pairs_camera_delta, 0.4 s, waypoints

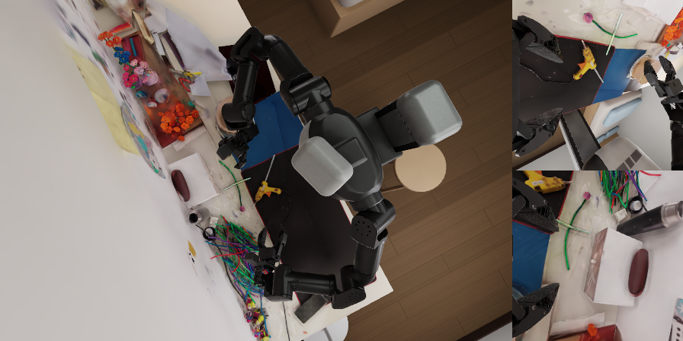R -134 -51 1356, -40 38 83, -64 -77 4, 92. L 81 248 1315, 18 -83 53, 76 -23 -61, 85. Camera 1484, 0 -5 -100

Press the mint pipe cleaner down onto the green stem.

R: position x=-1 y=+3 z=-4 rotation rx=-0.4 ry=-0.5 rz=+0.1 | L: position x=+0 y=+0 z=+0 rotation rx=-0.1 ry=-0.1 rz=+0.0
